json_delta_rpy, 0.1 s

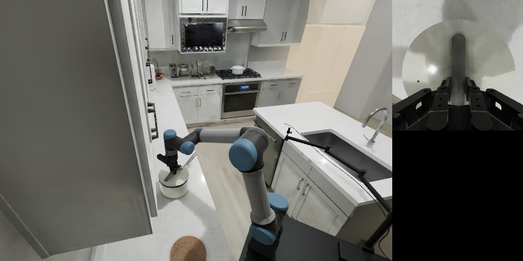R 630 44 178, -1 0 -100, 98 -20 -1, 20. Camera 40 783 1070, 42 -74 -53, -87 -49 0

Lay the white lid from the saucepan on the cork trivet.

{"arm": {"position": {"x": -17.8, "y": 19.2, "z": 1.8}, "grip": 0.01}}
